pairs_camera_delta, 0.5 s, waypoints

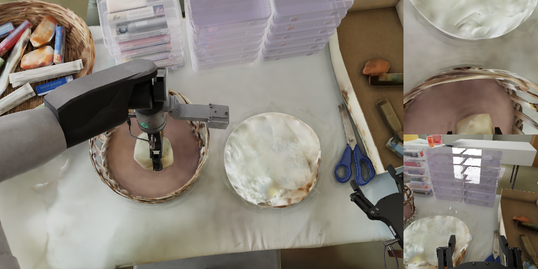R 331 86 843, -36 -80 47, 93 -36 9, 70. L -97 36 1001, 0 45 89, 1 89 -45, 68. Camera 1042, 0 -22 -98

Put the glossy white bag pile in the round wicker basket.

R: position x=-30 y=-13 z=+18 rotation rx=-0.8 ry=+1.9 rz=-17.4 | L: position x=-22 y=-10 z=-65 rotation rx=+0.3 ry=-1.3 rz=-7.0 grip=-41
